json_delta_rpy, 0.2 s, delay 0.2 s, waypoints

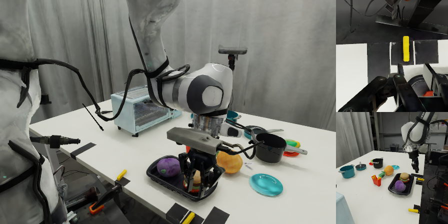R 361 -84 85, -29 -8 -95, -20 98 -2, 35. Camera 40 -375 494, 58 73 -37, 78 -63 -2

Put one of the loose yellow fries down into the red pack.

{"arm": {"position": {"x": 2.3, "y": -5.4, "z": -17.8}, "rotation": {"roll": 0.5, "pitch": 2.5, "yaw": 2.5}, "grip": 0.38}}
